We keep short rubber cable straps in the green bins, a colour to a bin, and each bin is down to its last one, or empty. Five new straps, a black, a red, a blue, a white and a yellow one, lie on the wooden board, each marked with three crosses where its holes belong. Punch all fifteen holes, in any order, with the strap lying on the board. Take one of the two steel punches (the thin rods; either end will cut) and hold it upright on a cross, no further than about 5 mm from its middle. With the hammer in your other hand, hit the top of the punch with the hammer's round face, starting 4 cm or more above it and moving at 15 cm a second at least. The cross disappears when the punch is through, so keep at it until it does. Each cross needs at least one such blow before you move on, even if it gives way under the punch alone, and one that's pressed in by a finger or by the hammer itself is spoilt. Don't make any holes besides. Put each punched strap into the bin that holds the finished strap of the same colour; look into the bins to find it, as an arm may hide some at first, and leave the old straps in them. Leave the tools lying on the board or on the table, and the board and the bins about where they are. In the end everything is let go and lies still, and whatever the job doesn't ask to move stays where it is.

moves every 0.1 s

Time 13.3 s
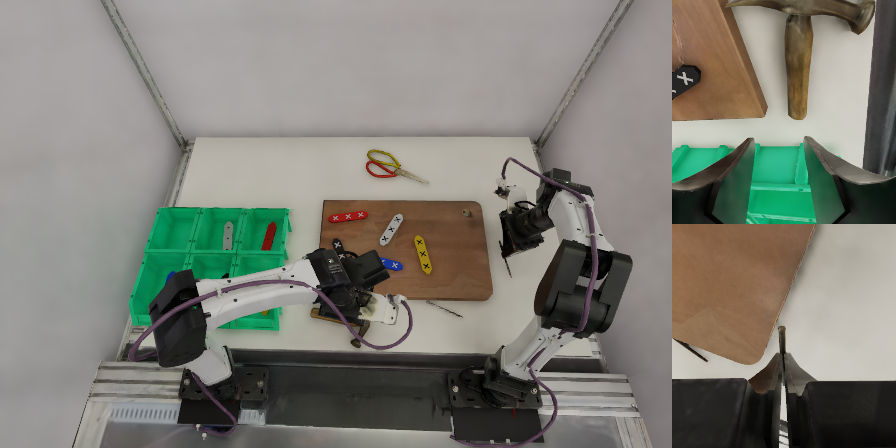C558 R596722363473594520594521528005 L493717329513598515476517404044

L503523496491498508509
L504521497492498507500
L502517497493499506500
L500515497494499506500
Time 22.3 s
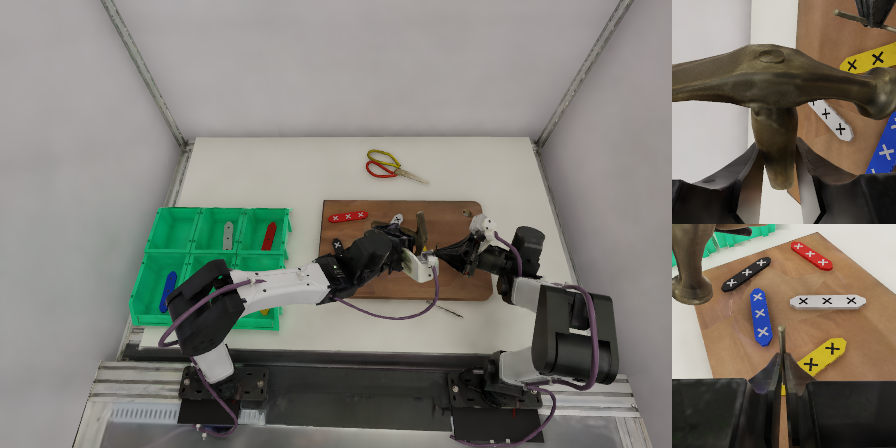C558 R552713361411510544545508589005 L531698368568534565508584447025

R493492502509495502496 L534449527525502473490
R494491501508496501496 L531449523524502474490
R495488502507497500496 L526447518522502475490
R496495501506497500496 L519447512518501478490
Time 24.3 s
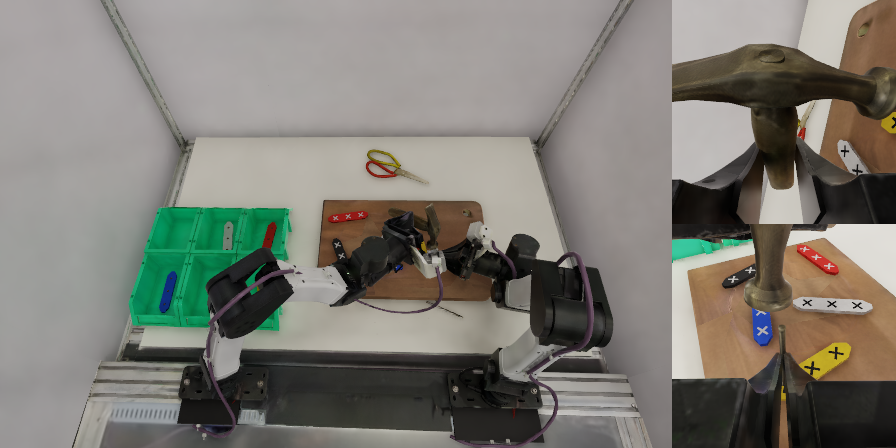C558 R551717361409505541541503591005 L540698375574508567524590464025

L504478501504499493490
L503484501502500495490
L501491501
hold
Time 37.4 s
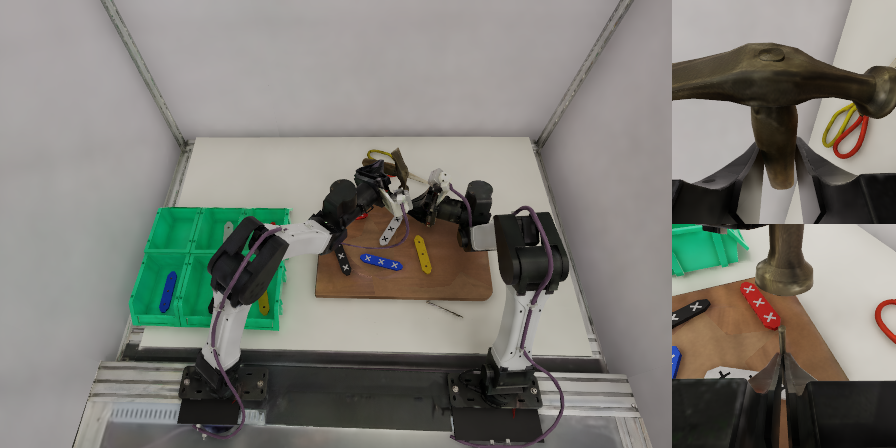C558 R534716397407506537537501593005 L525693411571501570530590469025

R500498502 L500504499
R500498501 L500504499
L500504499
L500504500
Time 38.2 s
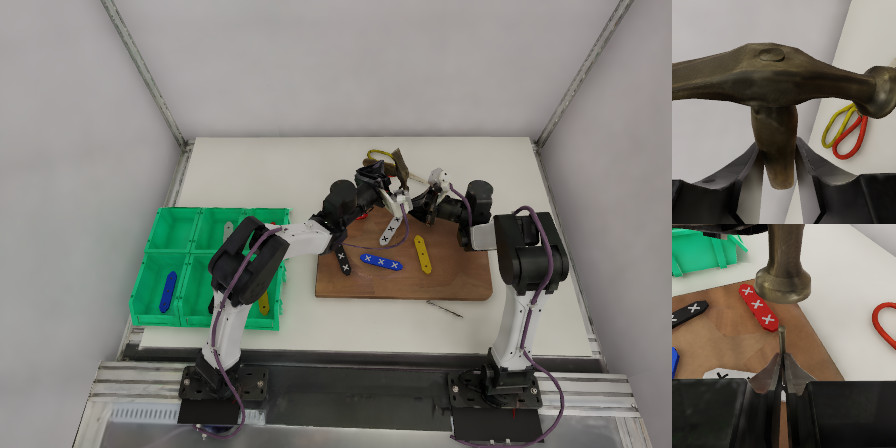C558 R534716397407505537538500593005 L525694411571501570530590469025

L500502500
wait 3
R501507500499500500496 L497487501493500494490
R502514499498500500496 L495472503487500489490
R503517499497500500496 L497487501494500495490
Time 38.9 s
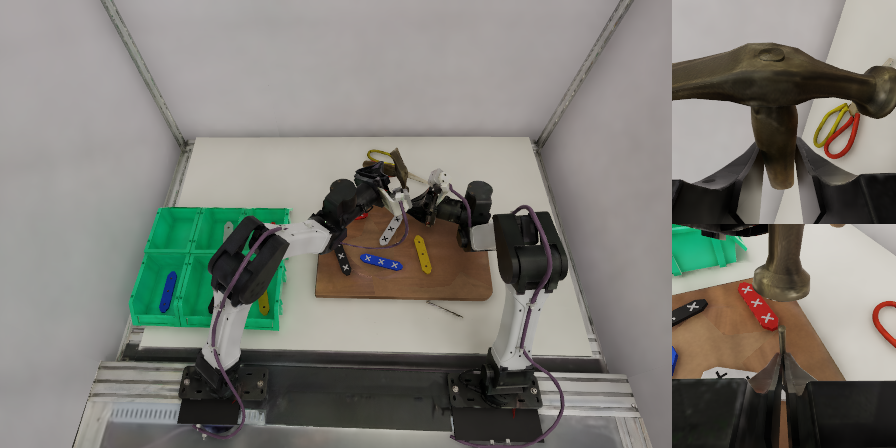C558 R534717397407505537538501593005 L524695412571503570533587463025

R503517498496500500496 L499498498504500503490
R505513497496500500496 L502510493515500511490
R506515496495500500496 L505523491521500516490
R506515496495500500496 L506540489523500520490
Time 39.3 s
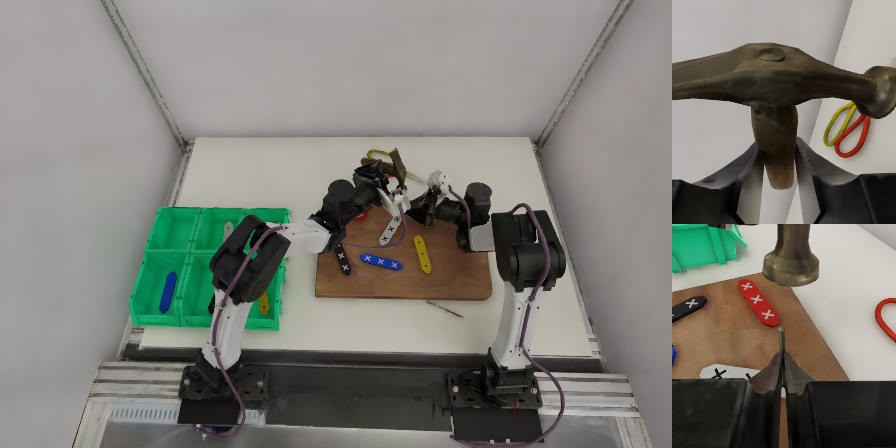C558 R534718397407505537537500593005 L524697413571500570528592472025

R505515496495500500496 L509552486522500523490
R503510496495500500496 L505523489512500514490
R502502497497500500496 L500493493502500505490
R502499497 L497491496491500501490
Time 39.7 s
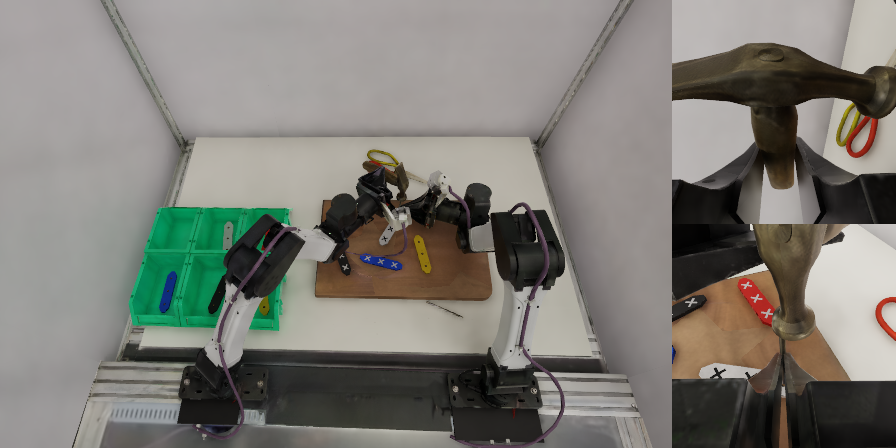C558 R534719397407505537537501593004 L525701411571495570521597486025

R501486498498500500497 L495475498484500495490
R501472499499500500497 L494457500480500489490
R496472492 L491456491485500489490
R492473486 L489457486491500490490
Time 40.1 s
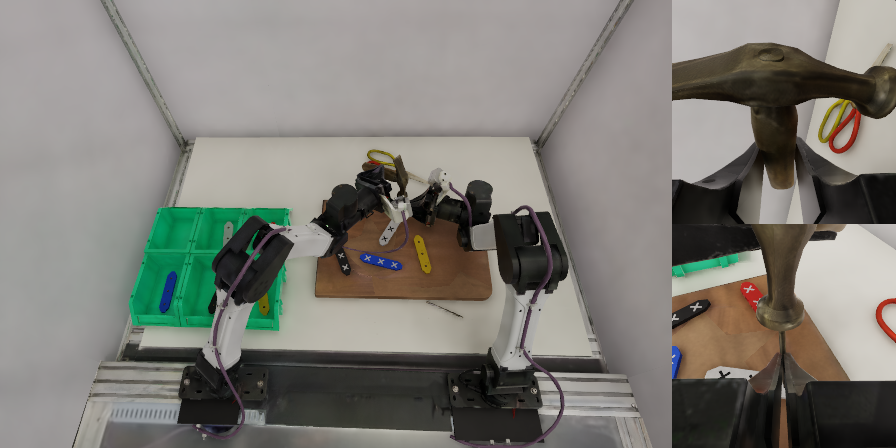C558 R534715397407505537537501593004 L525696411571502570526592470025

R490480482 L488469481496500493490
R492493482 L490488483497500497490
R496503485 L492504485496500500490
R499505490 L493506488
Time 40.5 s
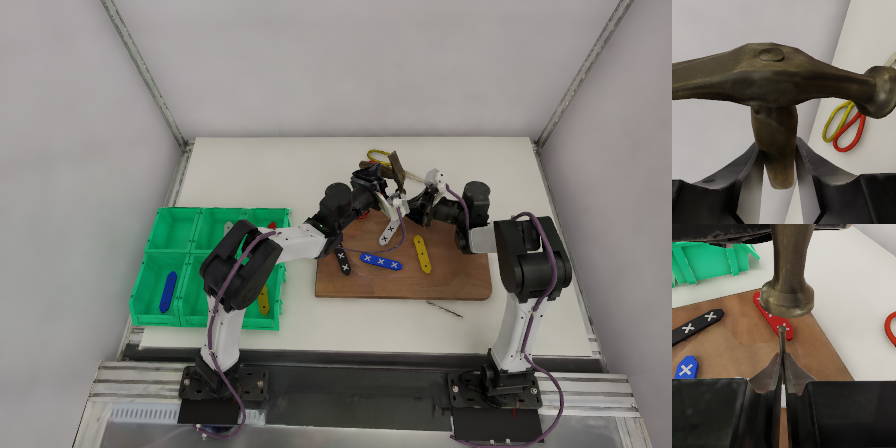C558 R531713394407505536536501593004 L522692408571501570530590469025

R499504490 L493503489
R498504490 L493499489
R497505490 L494494489
R497505491 L494492490502500497490
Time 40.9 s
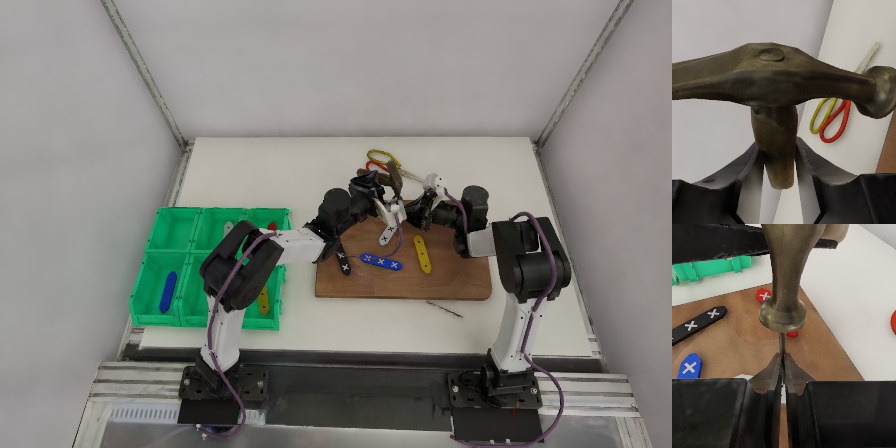C558 R530714392407505537537501593005 L521698406571505570528590465025

R498507491 L494491490503500497490
R499506493 L495488492503500497490
R500506494 L497486492503500497490
R501505495 L498485494503500497490
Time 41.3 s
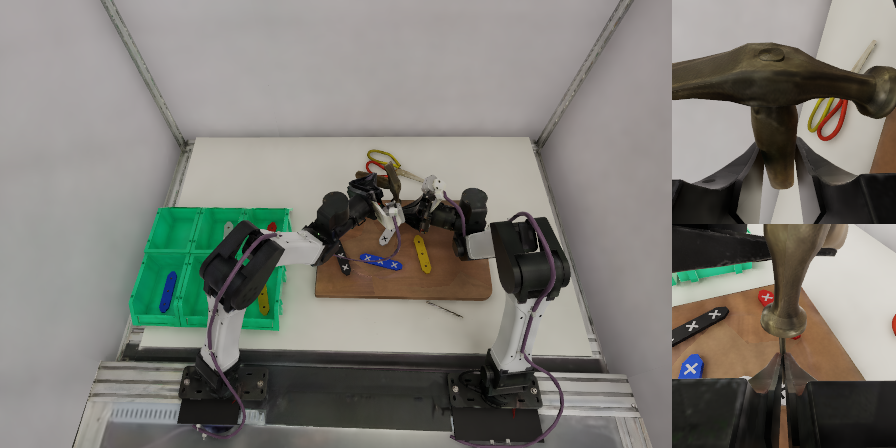C558 R530714391407504537537500593004 L520699405571504570528590466025

R501506495 L498485494502500497490
R501507495 L497486494
R501506495 L497488494
R501503497 L497487495
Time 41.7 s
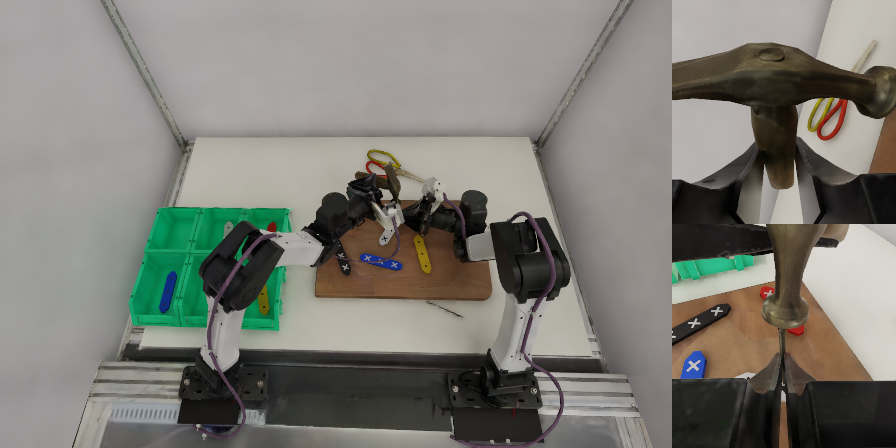C558 R530716390407505537537501593005 L520699405571504570529590466025

L498486497502499498490
L499488498
L500494499
L501502499
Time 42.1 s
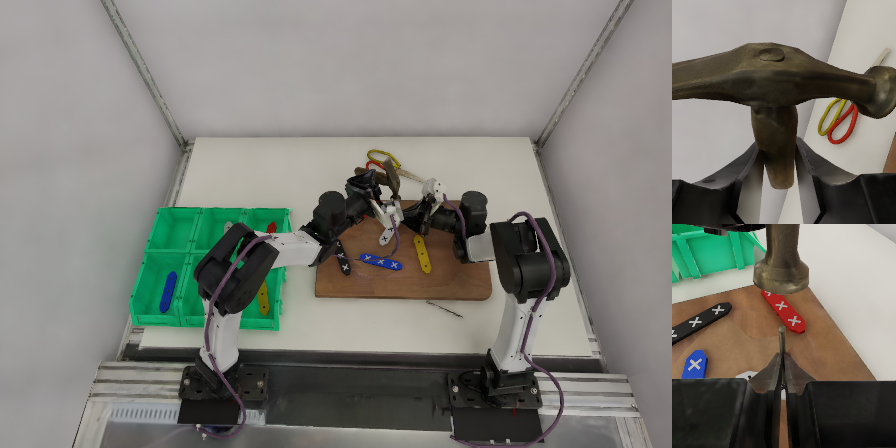C558 R530716390407505537537502593005 L519693404571500570531590468025

L501506499
L501507499
L501506499
L501506500
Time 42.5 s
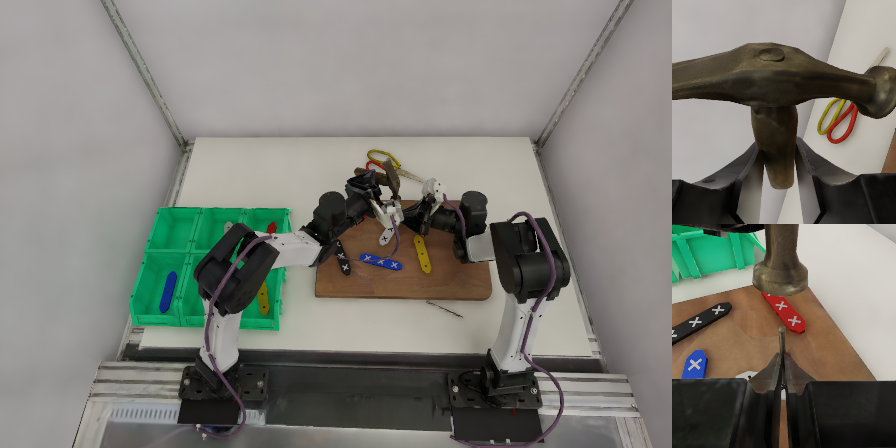C558 R530716390407505537537502593005 L519694404571500570531590468025

L501505500
L501505501
L501505501
L501505500
L501504500
R500506500 L499490502493501496490
R501513500 L498475504488501491490
R502516500499501499496 L499489502494501497490
R502519499497501499496 L501497502506501503490
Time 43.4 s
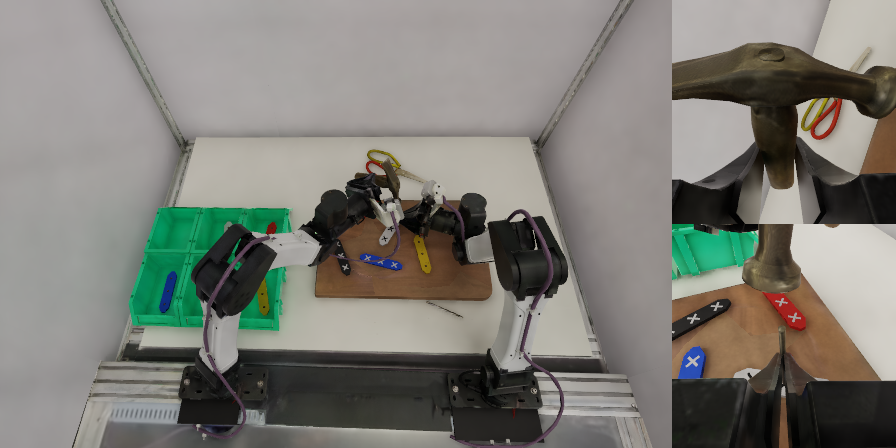C558 R530718389407505537537501593005 L519696403571506570533586460025

R503515499497501499496 L504509499517501510490
R505515498496500499496 L504525499522501515490
R504515499496500499496 L506542496523500520490
R503515498496500499496 L508551493523500522490
